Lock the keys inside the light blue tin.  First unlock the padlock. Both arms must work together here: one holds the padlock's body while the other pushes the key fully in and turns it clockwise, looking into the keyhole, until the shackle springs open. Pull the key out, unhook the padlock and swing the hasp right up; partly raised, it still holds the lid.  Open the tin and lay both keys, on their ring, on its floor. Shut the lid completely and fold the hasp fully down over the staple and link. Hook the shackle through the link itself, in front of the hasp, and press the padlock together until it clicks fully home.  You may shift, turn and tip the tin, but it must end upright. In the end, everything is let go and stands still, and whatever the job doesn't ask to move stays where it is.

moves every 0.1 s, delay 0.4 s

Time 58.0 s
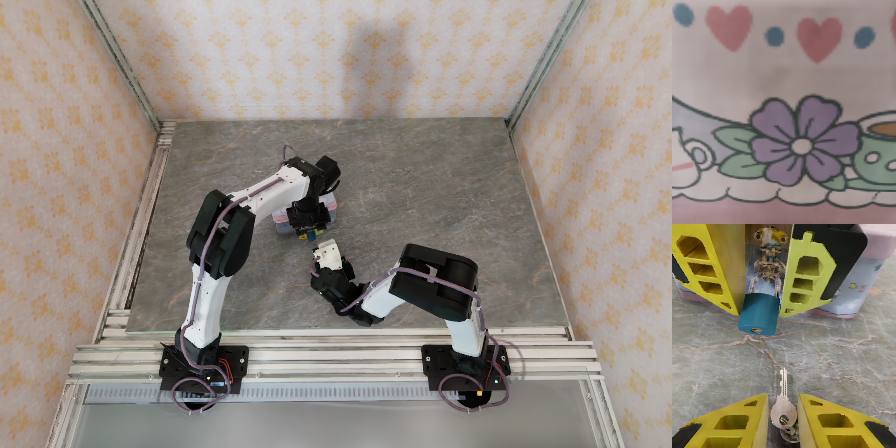C560 R490732361470541586592490537013 L480729375502600495597500526023

R524491510498475501500
R525493509498474500500
R525497507496472498500
R522500503495471497500
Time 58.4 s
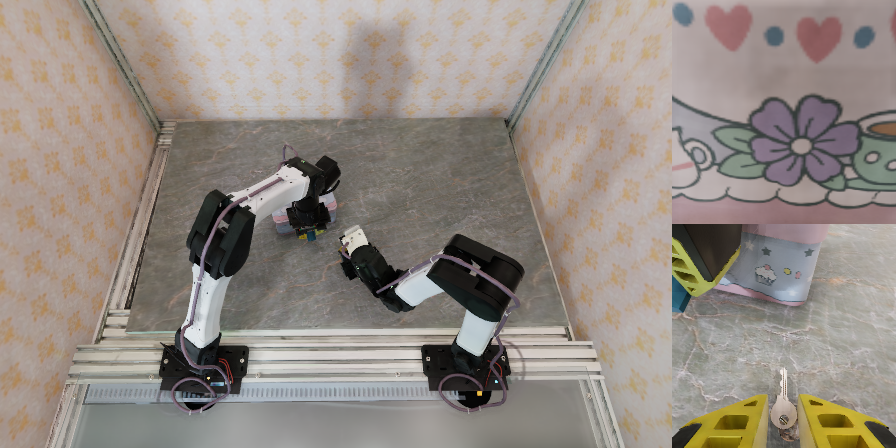C560 R505731366460549577586491551013 L480729375502600495597500526023

R511501498496474498500
R504499499497474499500
R502496502498474499500
R503497504498477499500
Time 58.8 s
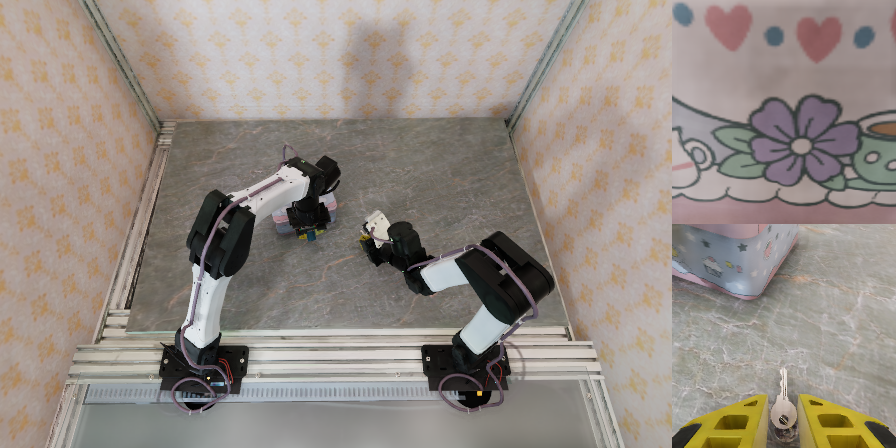C560 R518730373449553567577493564013 L480729375502600495597500526023

R502503503496477498500
R499511498493476497500
R499512496493479498500
R497510494494483499500
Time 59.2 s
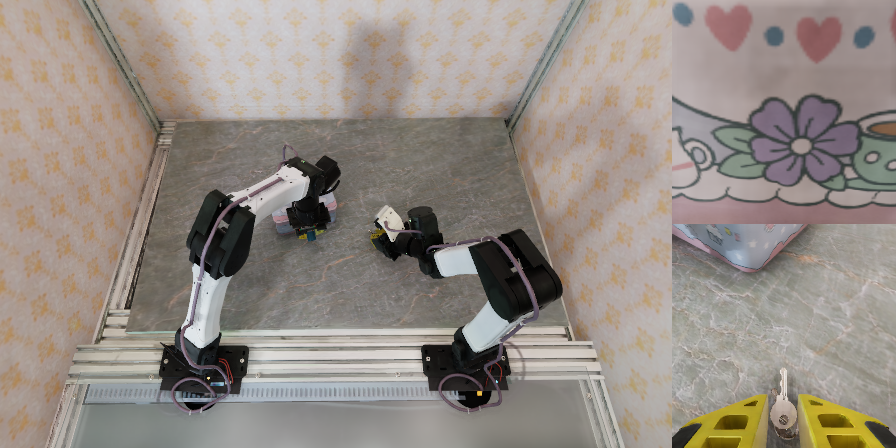C560 R523730375438558554563495578013 L480729375502600495597500526023

R494509493495486500500
R492509495495487500500
R492508498496489501500
R492507499496490501500
